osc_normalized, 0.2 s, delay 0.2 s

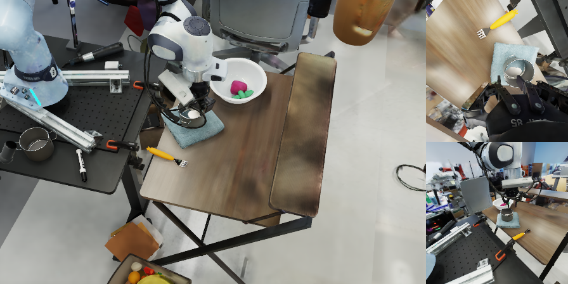R 522 43 127, -1 1 -100, -80 59 2, 45. Camera 791 -800 1220, -14 55 -83, 96 26 1

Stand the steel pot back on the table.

[0.001, -0.002, -0.003, 0.000, 0.000, 0.000, -0.03]
